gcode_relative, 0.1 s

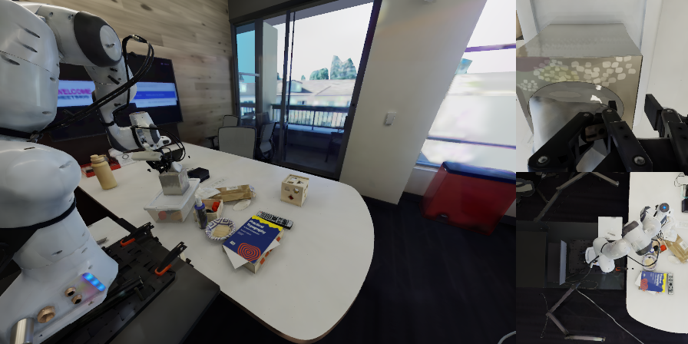R 482 370 235, 18 10 -98, -49 87 0, 36. Camera -6 -540 655, 78 45 -44, 49 -87 -1

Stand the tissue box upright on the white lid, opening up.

G91 G1 X0.0 Y0.0 Z0.0 A0.0 B0.0 C0.0 S35.6
